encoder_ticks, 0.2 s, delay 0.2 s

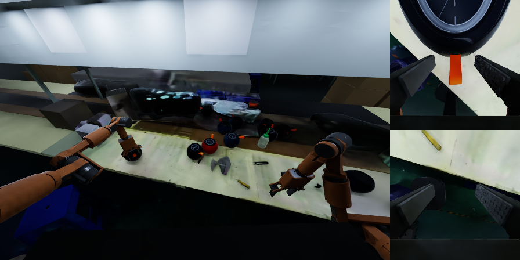R joints 129 -61 -93 -115 48 145 25, 305 -393 167, 3 1 -100, 2 -100 -1, 73. L joints -143 -78 132 -37 -40 80 -53, 646 450 55, 0 -1 -100, 63 -77 1, 70. Torso joints 90. Base. Camera 53 -2 789, 77 0 -64, -2 -100 -3
3515,1357,989,743,2595,3700,2333,73,417,1162,3552,1628,1591,2963,1451,70,90,0,0,2048

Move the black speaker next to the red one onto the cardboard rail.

3515,1357,989,743,2595,3700,2333,73,380,1208,3554,1490,1566,3093,1400,73,90,0,0,2048
